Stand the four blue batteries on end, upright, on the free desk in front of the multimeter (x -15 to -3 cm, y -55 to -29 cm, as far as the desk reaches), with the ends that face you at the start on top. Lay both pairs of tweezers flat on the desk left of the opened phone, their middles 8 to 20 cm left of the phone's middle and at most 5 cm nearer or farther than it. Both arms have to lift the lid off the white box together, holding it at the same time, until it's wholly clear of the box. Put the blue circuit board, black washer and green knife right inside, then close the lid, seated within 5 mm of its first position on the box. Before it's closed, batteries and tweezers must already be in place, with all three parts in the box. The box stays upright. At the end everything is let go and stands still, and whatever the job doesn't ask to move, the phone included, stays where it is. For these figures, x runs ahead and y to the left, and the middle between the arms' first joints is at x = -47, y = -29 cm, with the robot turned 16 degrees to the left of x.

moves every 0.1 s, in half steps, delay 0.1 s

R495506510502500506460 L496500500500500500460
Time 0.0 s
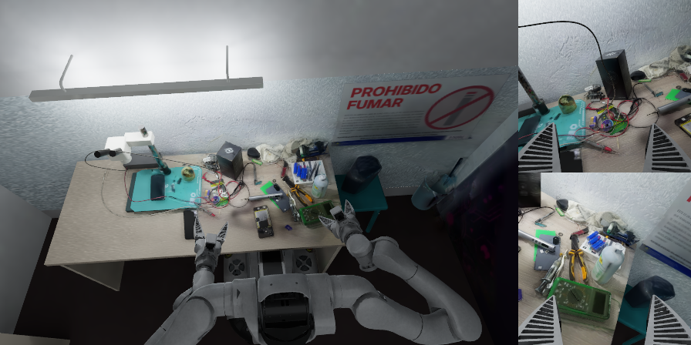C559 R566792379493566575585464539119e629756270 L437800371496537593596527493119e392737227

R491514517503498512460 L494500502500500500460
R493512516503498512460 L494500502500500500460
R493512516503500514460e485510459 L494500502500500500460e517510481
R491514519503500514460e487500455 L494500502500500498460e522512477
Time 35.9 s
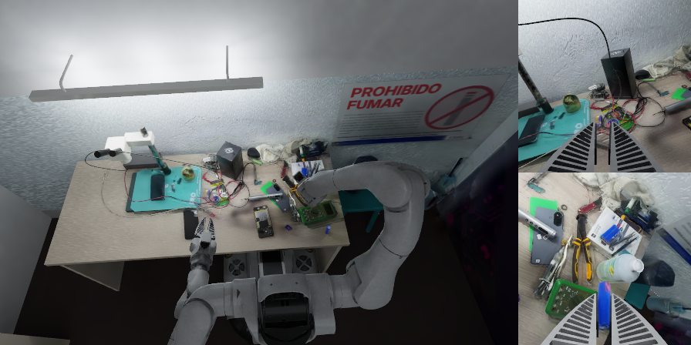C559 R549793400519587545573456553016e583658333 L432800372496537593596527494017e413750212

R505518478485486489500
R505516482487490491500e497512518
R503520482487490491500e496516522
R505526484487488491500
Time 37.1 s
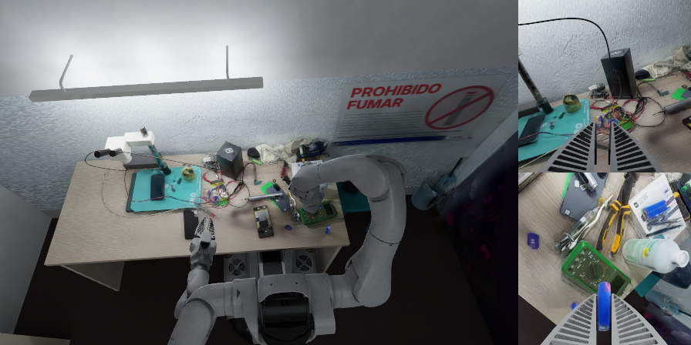C559 R552805389528593525549464580016e575666344 L432800372496537593596527494017e413750212

R505528480485488491500
R505528480487488491500
R505528482487488489500e486536531
R505528480485488489500e486540531
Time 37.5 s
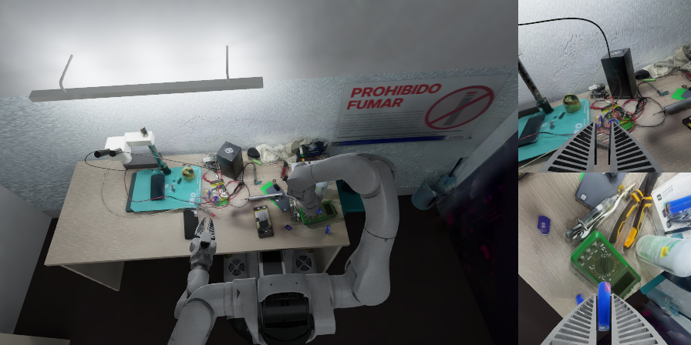C559 R553810385532593518540469586016e572670348 L432800372496537593596527494017e413750212

R507530480485488491500
R505528480485490491500
R505528480485490491500
R505528480485488491500
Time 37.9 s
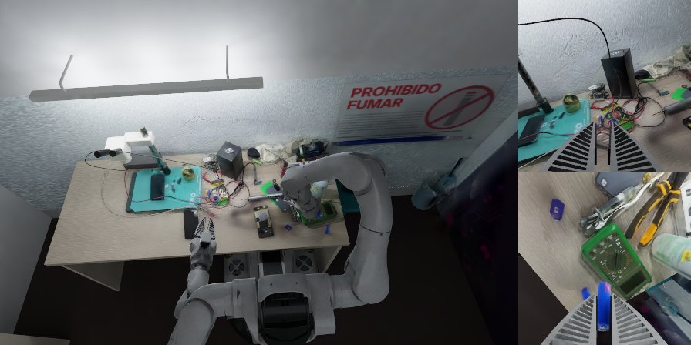C559 R554815381538592511530477592016e568678354 L432800372496537593596527494017e413750212

R505528478485488491500
R505528480485488489500
R505528480485488489500
R505528478485488491500e461522511
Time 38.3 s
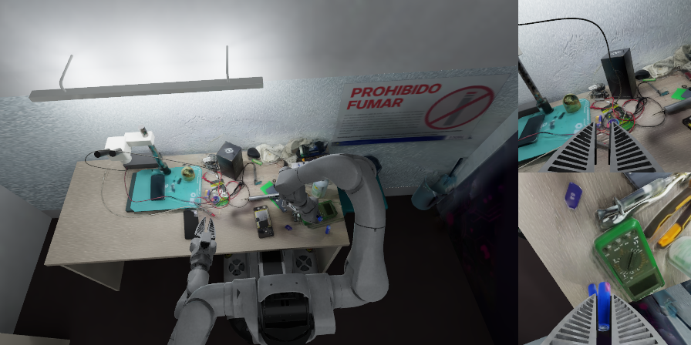C559 R555820378543590505521485597016e563684358 L432800372496537593596527494017e413750212

R505528478485488491500e457518507
R505526484487488491500
R505528484487490491500
R507528482487490491500
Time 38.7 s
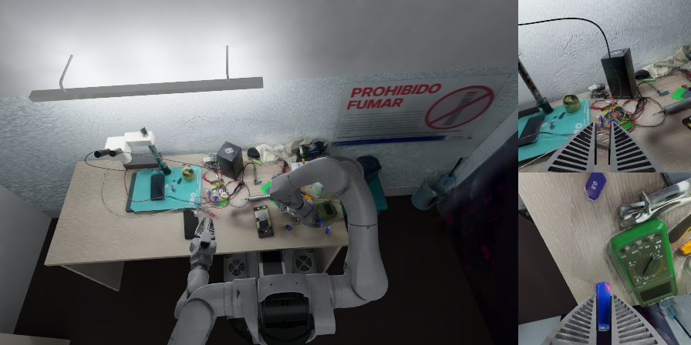C559 R556825374548588500513493599016e556688359 L432800372496537593596527494017e413750212

R503530482487490491500e458522503
R503526484490492493500e458512499
R500526494496494496500
R500530496
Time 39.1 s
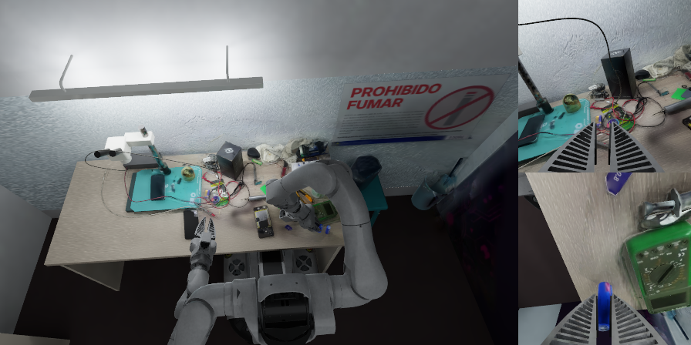C559 R557829372553585497507499600016e551693360 L432800372496537593596527494017e413750212

R500526498498498500500
R500524498
R500524502
R500522502
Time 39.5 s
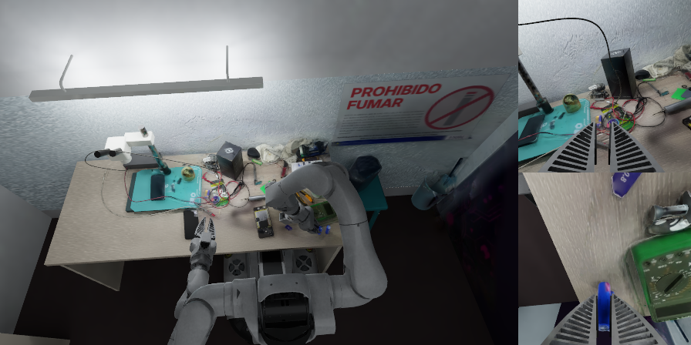C559 R557833371553585497507500600016e550695361 L432800372496537593596527494017e413750212

R500518504
R500514502
R500510502500500500515
R502508502500500500515
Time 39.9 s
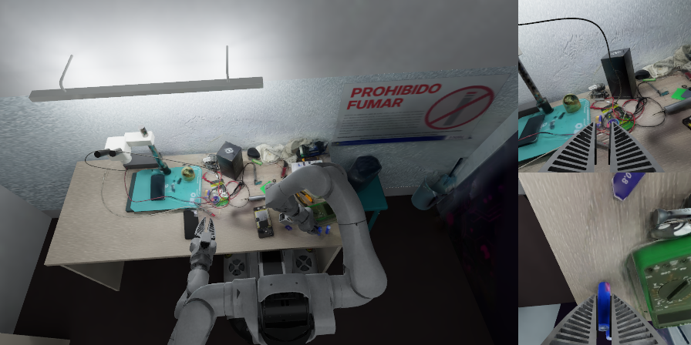C559 R557835371553585497506500600018e549697362 L432800372496537593596527494017e413750212

R502506502500500500511
R500504502
R500504502
R500504500
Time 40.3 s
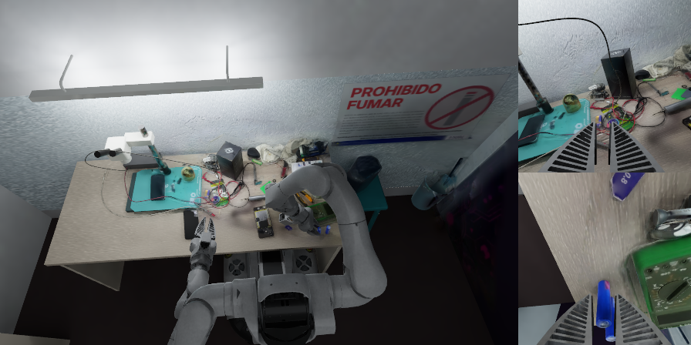C559 R557835371553585497507500600029e549698362 L432800372496537593596527494017e413750212

hold
R494488502
R490472501
R486460503
R490458503
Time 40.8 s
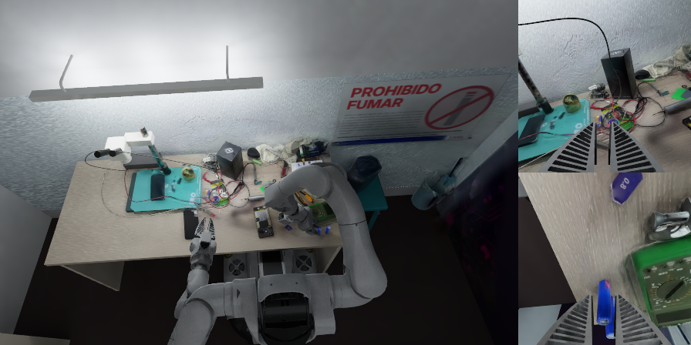C559 R555833371552585496507500600029e549696361 L432800372496537593596527494017e413750212

R494472504
R500488502
R502494500
R500496500
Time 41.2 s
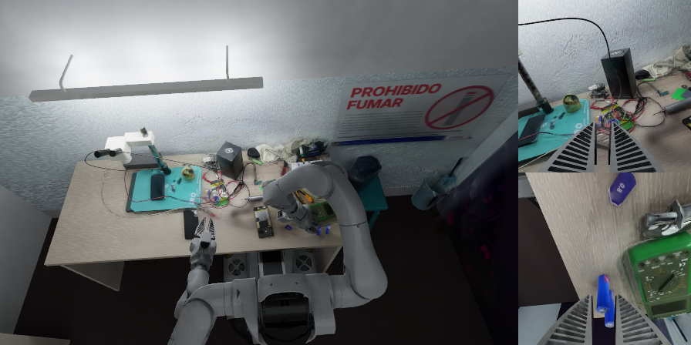C559 R554829372552585497507500600029e548693360 L432800372496537593596527494017e413750212

R500496500
R500496498
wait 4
R497486518504506504496
R492474536509510509500
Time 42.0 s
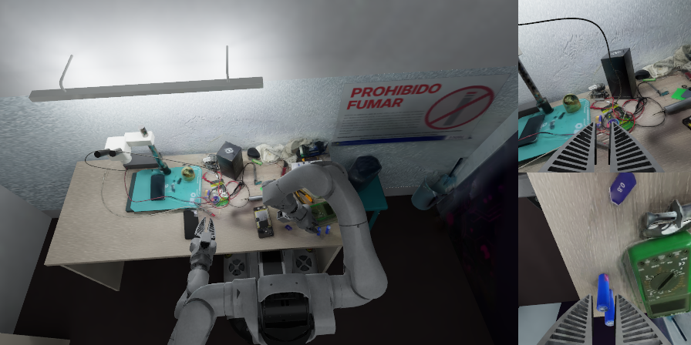C559 R554828372552585497507499600028e549692360 L432800372496537593596527494017e413750212

R483456567519518513500
R476446589525524518500
R475438601529526520500
R475438599529526520500
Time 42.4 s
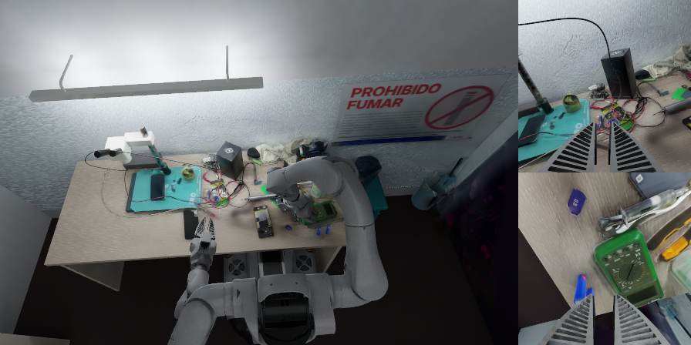C559 R551820384544590501520489597025e555686358 L432800372496537593596527494017e413750212

R475436601529526520500
R477436601529526522500
R477436601529526522500
R477436599529528520500e517472483
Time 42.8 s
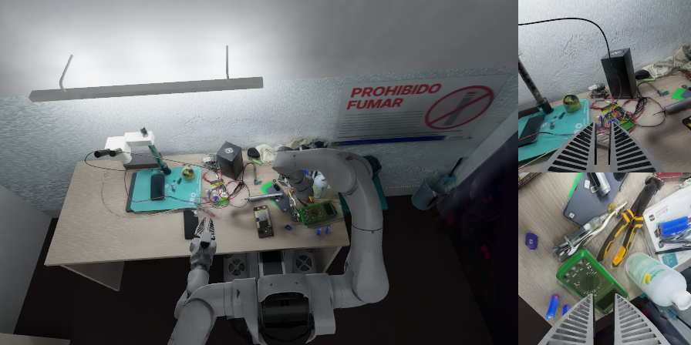C559 R546806405531594513542474587025e562677354 L432800372496537593596527494017e413750212

R477436601529526520500e513478485
R477436601529526520500
R485458575523520516500
R492478552517514509500
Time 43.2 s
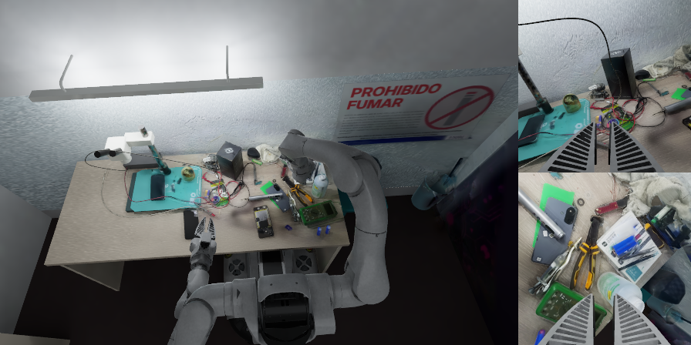C559 R541795421523594525559466573025e565673351 L432800372496537593596527494017e413750212

R495490538515512509500
R495492538515514509500
R498494524510508507500
R500502524514510507500e522500500
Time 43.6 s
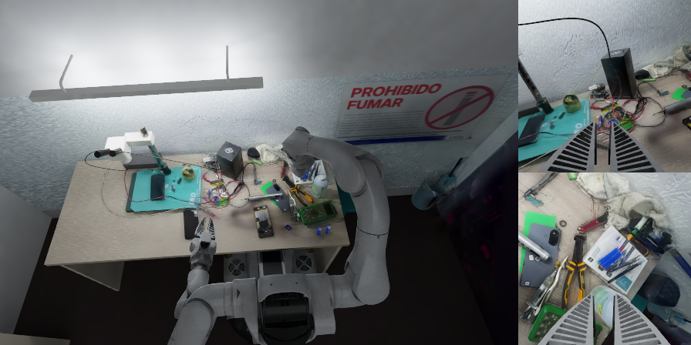C559 R540794427520593531566464566025e567672351 L432800372496537593596527494017e413750212

R500510528519514509500
R496514528519516511500
R500516526519516511500
R502520524519516511500
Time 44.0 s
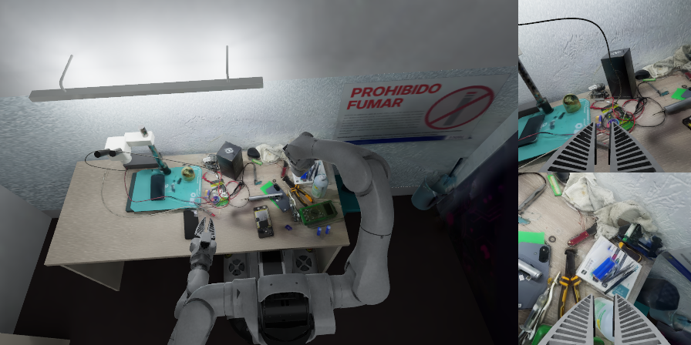C559 R539796431518590540574461555025e570672350 L432800372496537593596527494017e413750212

R503524520519516511500
R503516512512510507500
R503520510512510507500
R505524514515514509500
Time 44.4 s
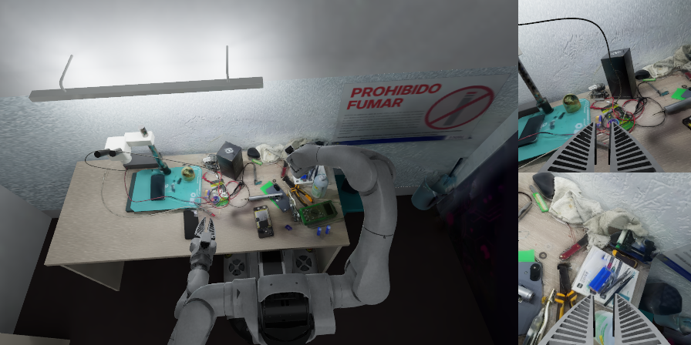C559 R539799436516586549581460544025e575674350 L432800372496537593596527494017e413750212

R505530514517518511500e531530514
R505522508512512507500e527528514
R501526508511512509500
R501526516517514509500
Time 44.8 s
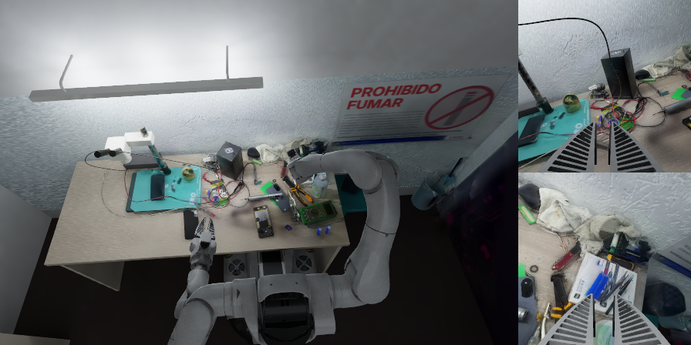C559 R540802438516582555586461533025e578677352 L432800372496537593596527494017e413750212

R503530514519514511500
R505524508512510507500
R507524509512512507500
R505526514516514507500
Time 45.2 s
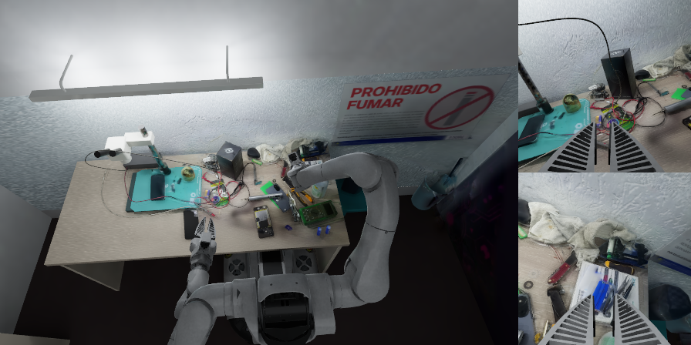C559 R539806440515576563591464522025e580682355 L432800372496537593596527494017e413750212

R505532512517516509500
R508526507512510507500
R508526507512510507500e475518514
R507526513516514507500e465524518
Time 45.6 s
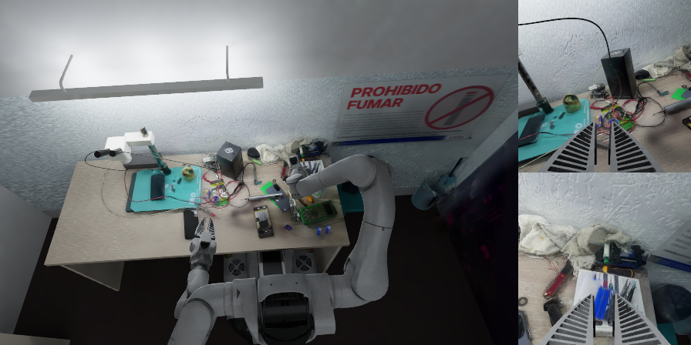C559 R540810443517570569594467511025e579688358 L432800372496537593596527494017e413750212

R499530514517514509500
R504526506512510505500
R508526507512512505500
R507524513516514507500e465538518
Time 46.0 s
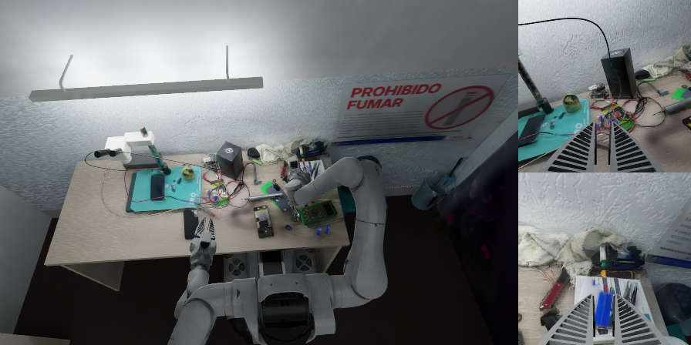C559 R539814445519564574596472500025e574694361 L432800372496537593596527494017e413750212

R505528514517514509500e459542517
R501522510514510507500
R503522508510508505500
R511520509508508503500
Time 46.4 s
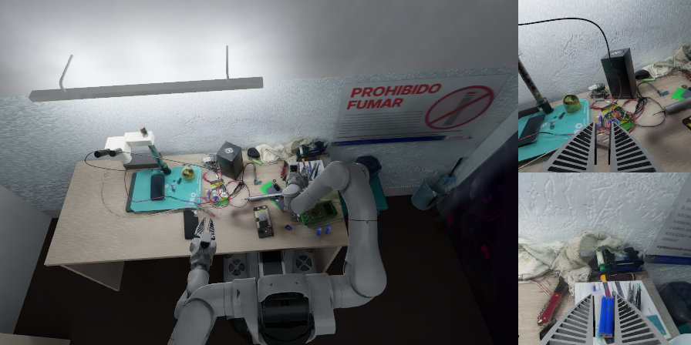C559 R539818448522557579597478489025e568702364 L432800372496537593596527494017e413750212

R509520509508506503500
R507518509506506502500
R508516507506506502500e480522505
R508514507506506502500e478518504
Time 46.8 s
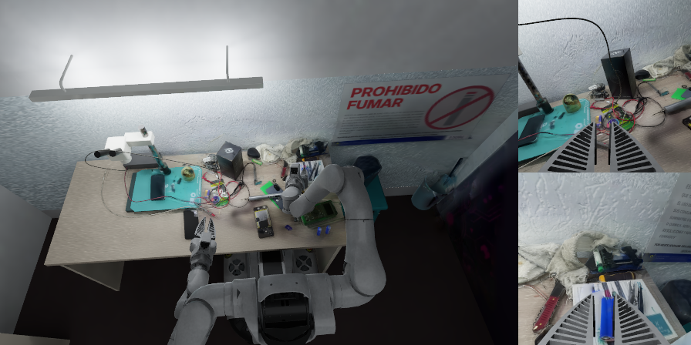C559 R540822450524554581597481484025e566708365 L432800372496537593596527494017e413750212

R504512506506504502500
R504508504
R506508502
R508508505
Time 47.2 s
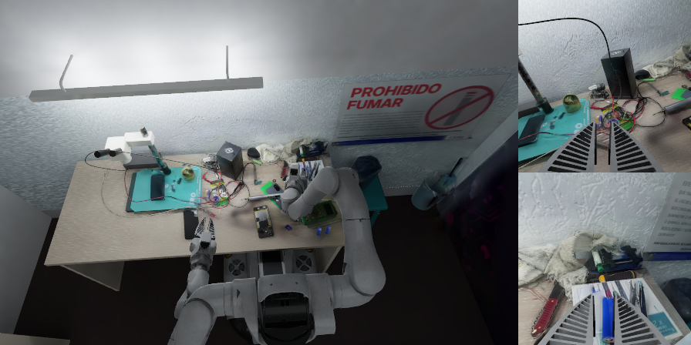C559 R540823450524553582597482483025e563710366 L432800372496537593596527494017e413750212

R508510505
R508510505
R508508505
R508508505
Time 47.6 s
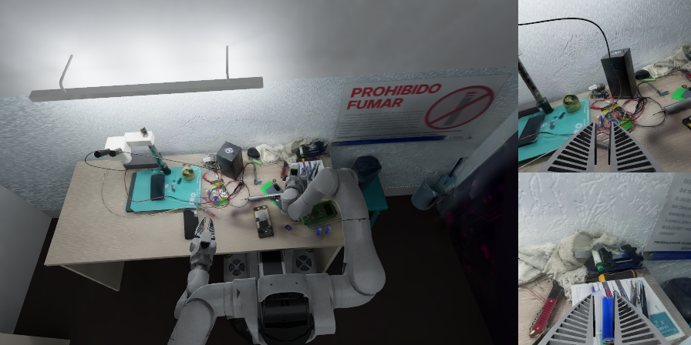C559 R540824451524552582597482482025e563712366 L432800372496537593596527494017e413750212

R508508503
R508508503
R506508502
R506508502
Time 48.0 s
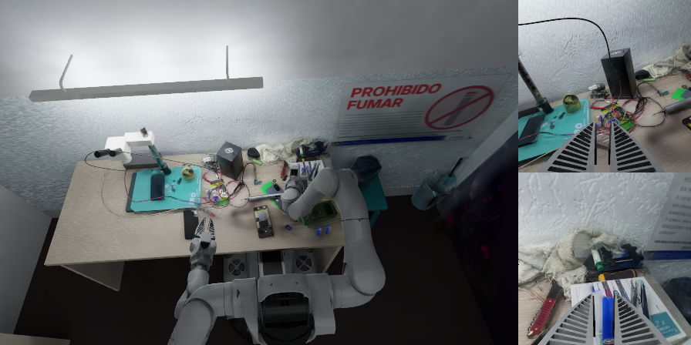C559 R541825452524552582597483482025e563713366 L432800372496537593596527494017e413750212

R506508502
R506508504
R506508502
R508510503
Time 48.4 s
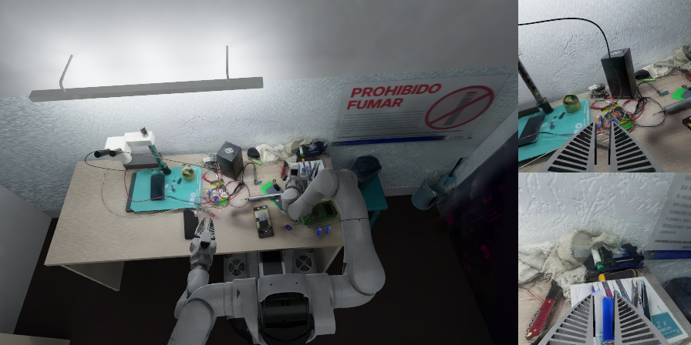C559 R541826452524552582597483482025e563713366 L432800372496537593596527494017e413750212

R506510502
R506508502
R506506500
R506504500
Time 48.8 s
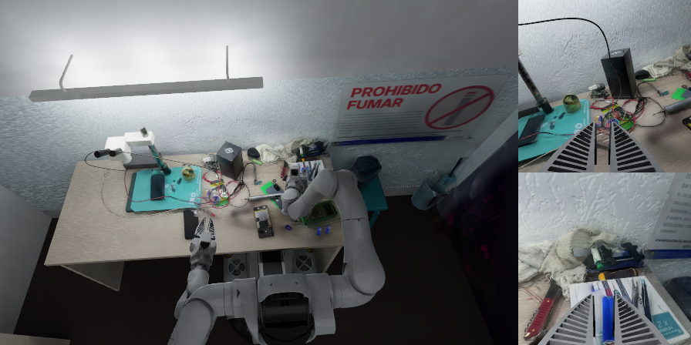C559 R541827453524552582597483482025e563714366 L432800372496537593596527494017e413750212

R506504500
R504504500
hold
hold
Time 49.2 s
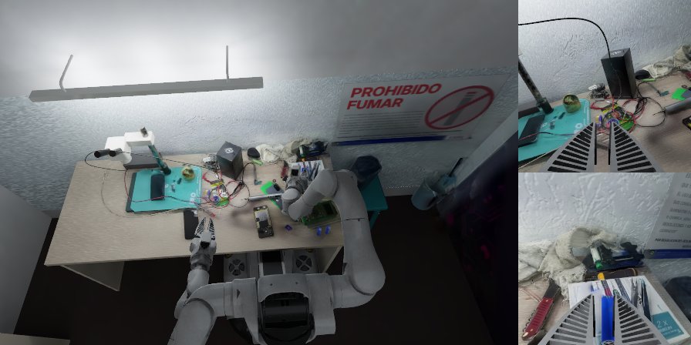C559 R542828453525552582597482482025e563715366 L432800372496537593596527494017e413750212

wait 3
R500510494502498500500
R501522488502494500500
R497516492
R496514494
R494512500
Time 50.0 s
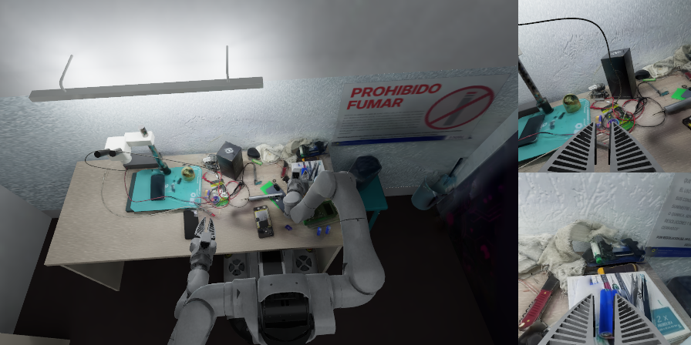C559 R542831451523552582597482484025e563717366 L432800372496537593596527494017e413750212

R496510502
R496506502
hold
hold
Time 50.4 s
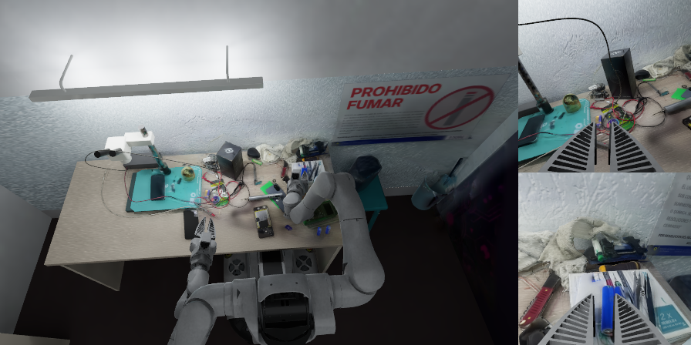C559 R542832451523552583597482484025e563719366 L432800372496537593596527494017e413750212

R494500500
R488500501
R482500501
R478500500
R484502499
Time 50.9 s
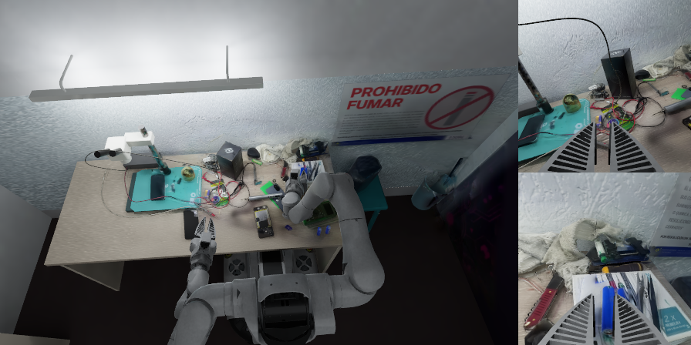C559 R540832452522551583597482484025e562719366 L432800372496537593596527494017e413750212

R492502497
R504502494
R513502493
R512502495
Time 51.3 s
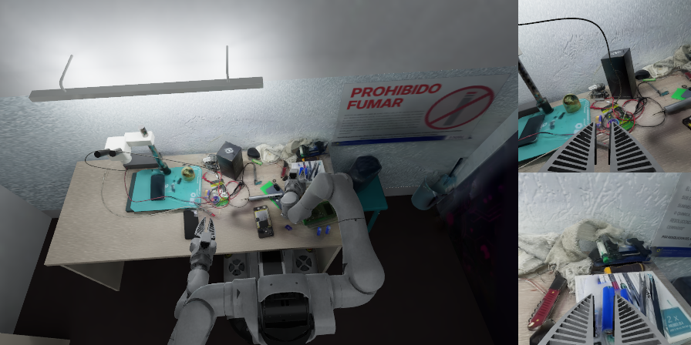C559 R540833451523552582597482485025e562719366 L432800372496537593596527494017e413750212

R504500500
R498500504
R498504502
R498504502
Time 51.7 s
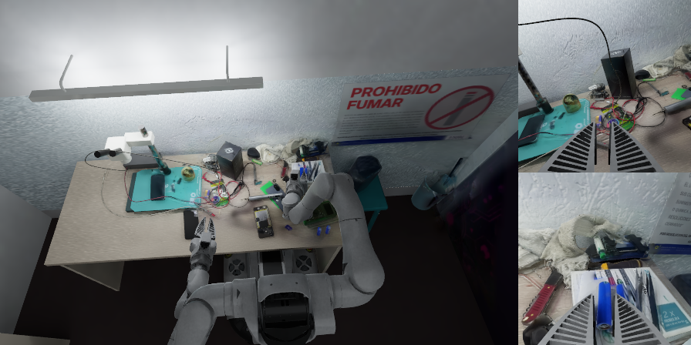C559 R541834451523552582597482484025e562720367 L432800372496537593596527494017e413750212

R498502502500500502494
R498500502500500502494
R500498502500500500489
R498498500500500500490
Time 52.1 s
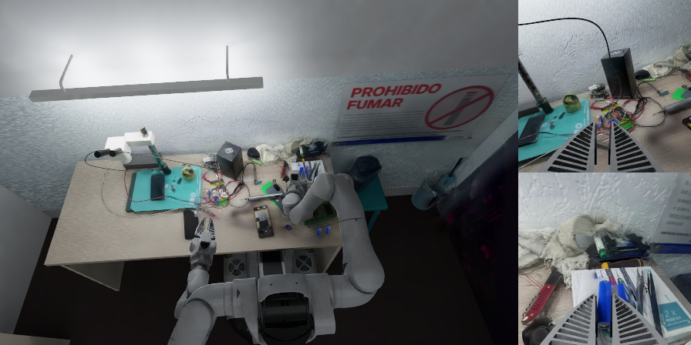C559 R541834451522552582597483484018e563720367 L432800372496537593596527494017e413750212

R498498500500500500491
R498498500500500500492
R498498500500500500495
R498498500500500500495
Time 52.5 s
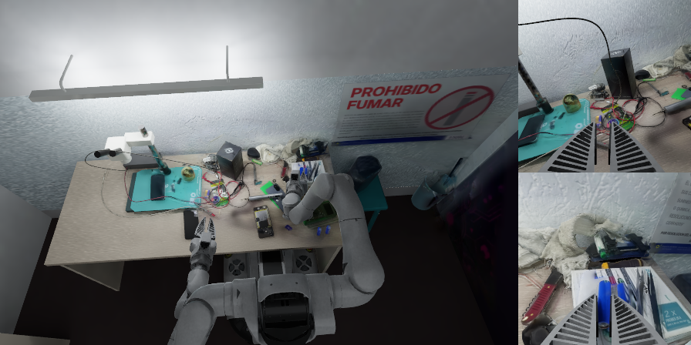C559 R541834451522552582597483485016e563720366 L432800372496537593596527494017e413750212

R496484500500500500504
R496470498
R498460496
R500460496
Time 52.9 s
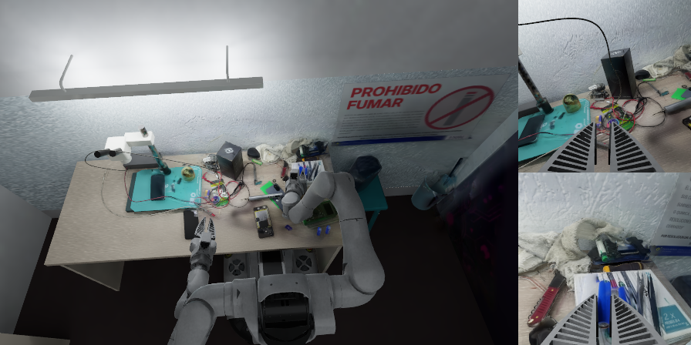C559 R540831451522552582597483485016e562717366 L432800372496537593596527494017e413750212

R502474498
R504490500
R506498498
R504500498
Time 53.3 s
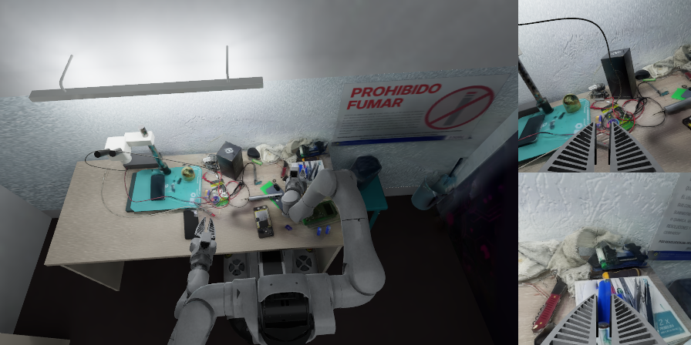C559 R539826451522552583597483485016e563713366 L432800372496537593596527494017e413750212

R504500498
R504500500
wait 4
R499488482494496498500
R496476466490490493500
R492456441483484489500
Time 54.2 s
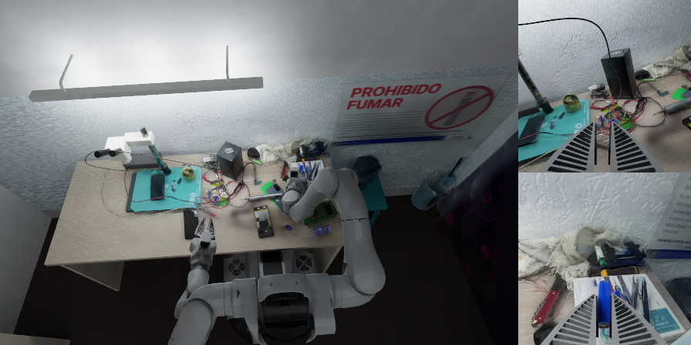C559 R540825447521555581597480488016e564706365 L432800372496537593596527494017e413750212

R489444425477478486500
R487432421475476486500
R489430421475476484500
R489432421475476484500
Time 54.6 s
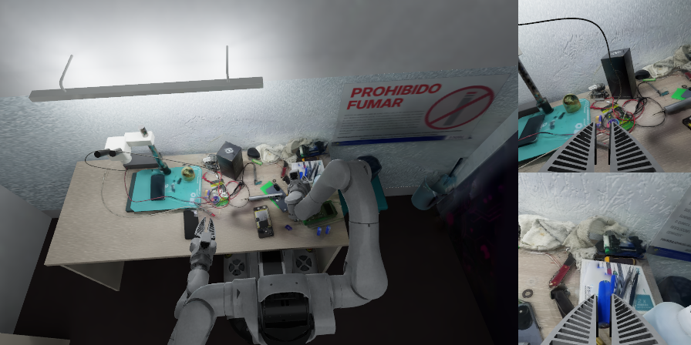C559 R538816432517565574595470505016e567689360 L432800372496537593596527494017e413750212

R489432421473476484500
R491432421473476484500e545410431
R491430421475476484500e547424431
R492436419475476486500
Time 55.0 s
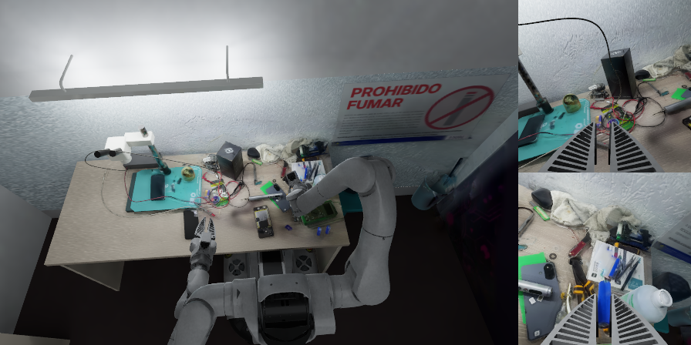C559 R536804415514577562589463527016e573669347 L432800372496537593596527494017e413750212

R492438419475478486500
R496458442481482487500
R500478466487486489500e519492485
R502492472487488491500e520506499
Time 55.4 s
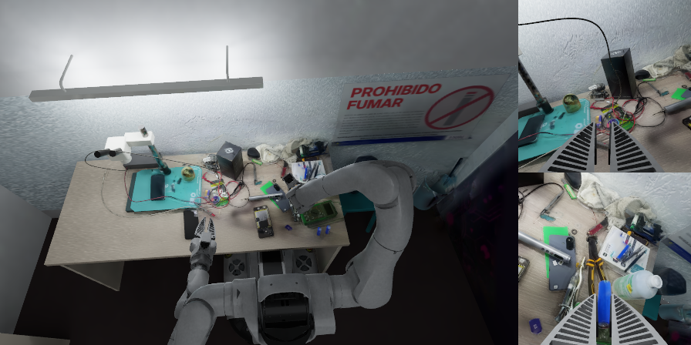C559 R535795401514585551580460545016e577660337 L432800372496537593596527494017e413750212

R502496474486488493500
R502506476487486491500
R502510478487484489500
R504516476485482487500
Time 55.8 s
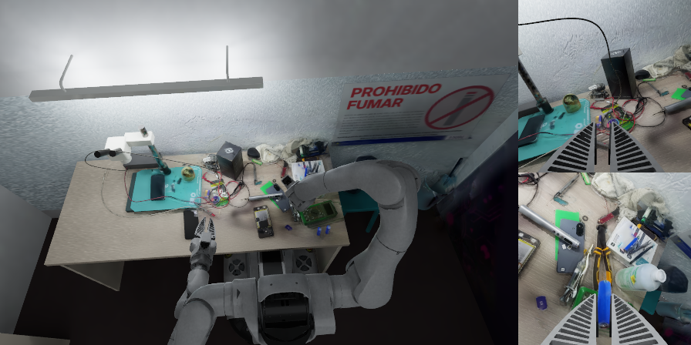C559 R536795395515588544573460556016e579660337 L432800372496537593596527494017e413750212

R503512484489490491500e499512516
R503516486490490493500e499518520
R505524484487488491500
R505528480485486489500
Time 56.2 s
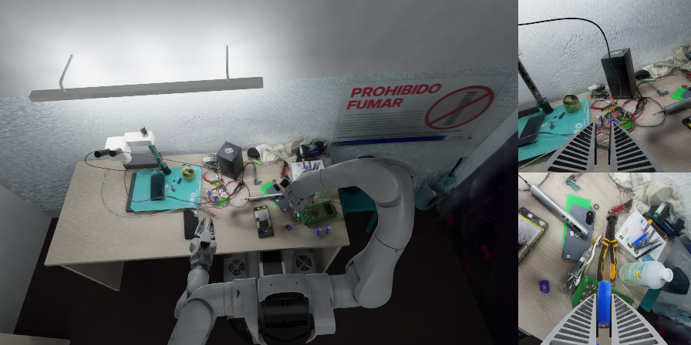C559 R537797392517591538565460565016e578662339 L432800372496537593596527494017e413750212

R505520486489488491500
R505522486489488491500
R505526484487486489500
R507530482485484489500
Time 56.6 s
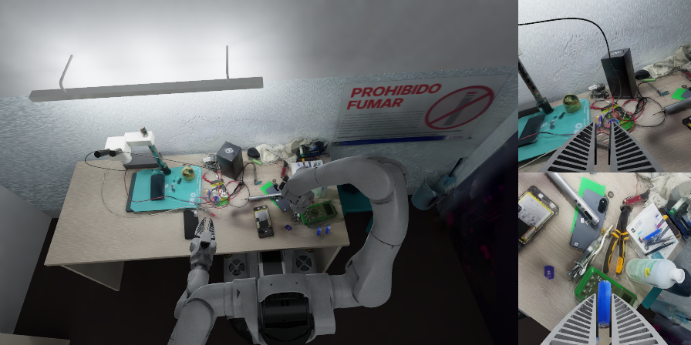C559 R538801389521592532556462573016e575664342 L432800372496537593596527494017e413750212

R505524486489488491500
R505522484489490491500
R507526482487486489500
R509528481485484487500e486534529
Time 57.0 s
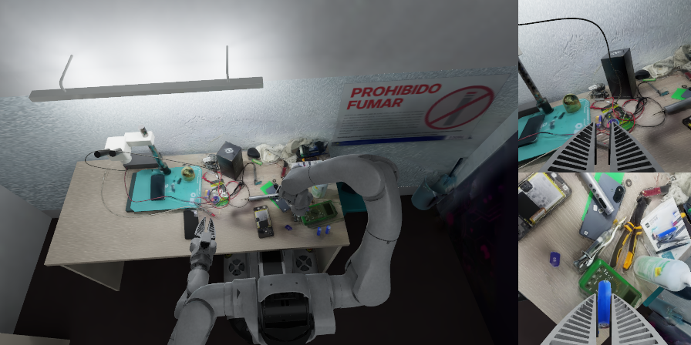C559 R539805386525593526546465582016e571668347 L432800372496537593596527494017e413750212

R505524484489488491500e490530525
R507526484489490491500
R507526482487488489500
R507528480485484489500
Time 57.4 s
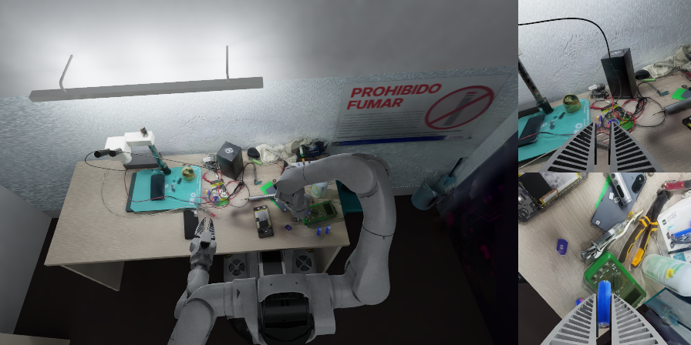C559 R540809383529593521538468587016e568672350 L432800372496537593596527494017e413750212

R505524484489488491500
R507524482489490491500
R507526482487486489500
R509528481485486487500
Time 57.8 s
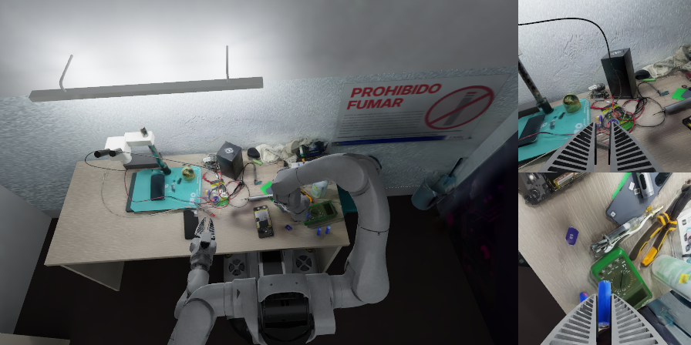C559 R542813381533593517528473592016e564677354 L432800372496537593596527494017e413750212

R507524482487490491500
R505524482487488491500
R507526482487486489500
R507528478485486487500e461528511
